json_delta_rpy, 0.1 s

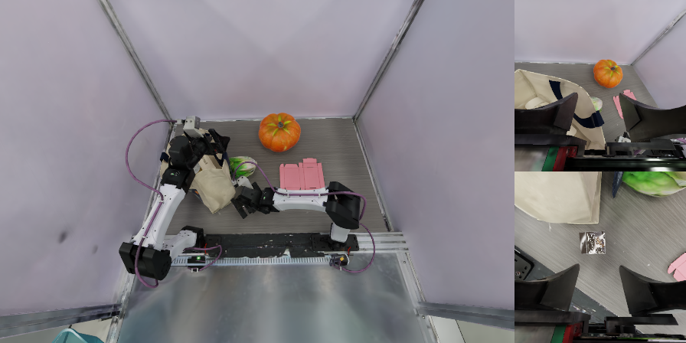R 163 72 68, 45 38 -81, 63 -77 0, 83. L 347 184 326, 91 -40 -13, -33 -87 37, 88. Camera -170 16 951, 50 2 -87, -1 -100 -3

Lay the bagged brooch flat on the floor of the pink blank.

{"right": {"position": {"x": -0.7, "y": 2.7, "z": -0.7}, "rotation": {"roll": 0.1, "pitch": -0.2, "yaw": 0.4}, "grip": 0.96}}
